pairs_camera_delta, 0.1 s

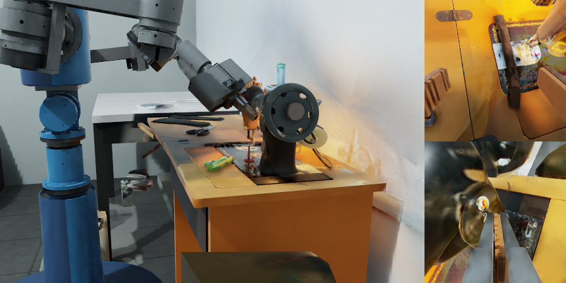R 93 -62 947, 65 69 -31, -72 45 -52, 0. L 5 -137 1273, 62 78 5, 3 4 -100, 67. Camera 269, 0 -98 -21

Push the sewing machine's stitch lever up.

L: position x=+0 y=+0 z=+0 grip=+1
